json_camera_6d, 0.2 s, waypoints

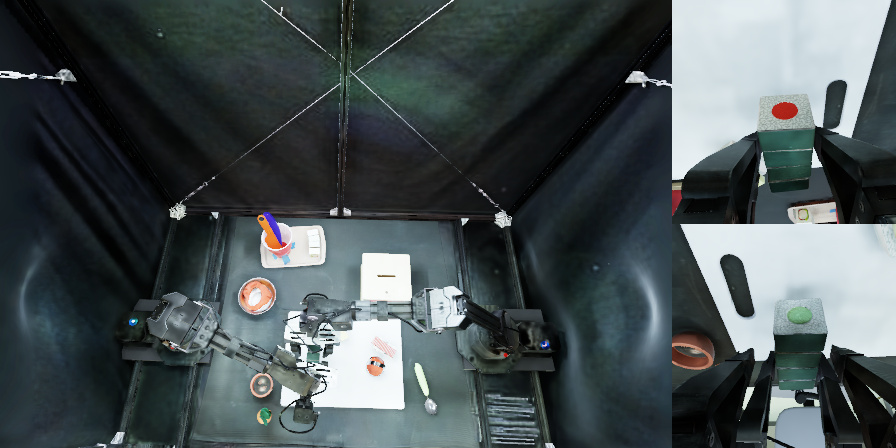R -69 372 1077, -6 71 71, 100 8 1, 60. L -67 410 1079, 1 24 97, -100 -8 3, 37. Camera 1221, 1 -46 -89
{"right": {"position": [-0.069, 0.372, 1.077], "rotation": [0.048, -0.704, 0.708, 0.997, 0.078, 0.010], "gripper": 0.060}, "left": {"position": [-0.067, 0.410, 1.079], "rotation": [-0.084, 0.968, -0.238, -0.996, -0.080, 0.027], "gripper": 0.037}}

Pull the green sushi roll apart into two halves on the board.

{"right": {"position": [-0.065, 0.381, 1.093], "rotation": [0.065, -0.702, 0.709, 0.997, 0.069, -0.022], "gripper": 0.060}, "left": {"position": [-0.067, 0.410, 1.079], "rotation": [-0.090, 0.967, -0.239, -0.996, -0.084, 0.033], "gripper": 0.000}}
